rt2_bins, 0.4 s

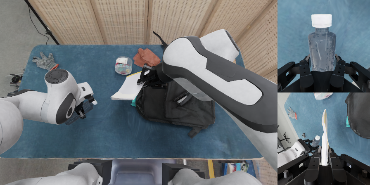R 393 -16 297, -3 66 -75, -33 -72 -61, 13. L 315 296 91, -11 11 -99, -80 -60 2, 49. Camera 138 -18 841, 37 3 -93, 5 -100 -1

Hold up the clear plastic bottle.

0 130 165 122 127 128 144 255 111 160 142 98 121 136 226
